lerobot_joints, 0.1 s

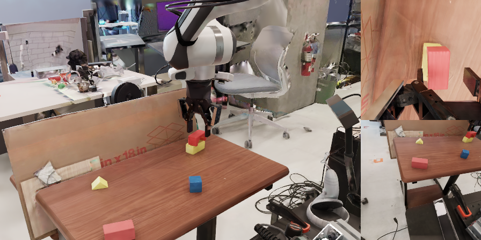R joints -3 40 -10 -95 8 133 -123, 666 -142 68, -2 0 -100, -96 -29 2, 59. Camera -55 485 484, 74 -57 -37, -61 -79 0
{"j1.pos": -3.3, "j2.pos": 40.1, "j3.pos": -10.1, "j4.pos": -94.8, "j5.pos": 8.5, "j6.pos": 133.0, "j7.pos": -123.4, "grip.pos": 68}

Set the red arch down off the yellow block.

{"j1.pos": -3.7, "j2.pos": 41.7, "j3.pos": -9.7, "j4.pos": -94.3, "j5.pos": 8.9, "j6.pos": 135.3, "j7.pos": -123.9, "grip.pos": 68}
